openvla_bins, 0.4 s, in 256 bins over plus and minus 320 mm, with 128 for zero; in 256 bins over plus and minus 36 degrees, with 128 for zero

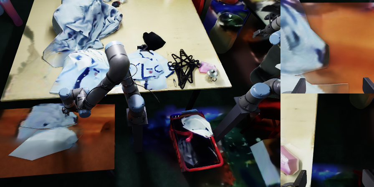R 932 -448 1406, -4 12 99, 99 -12 6, 87. L -520 166 1423, -7 54 84, 99 -5 12, 88. Camera 1400, 0 -56 -83

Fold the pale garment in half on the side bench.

128 128 128 128 128 128 255 138 163 130 124 137 123 255
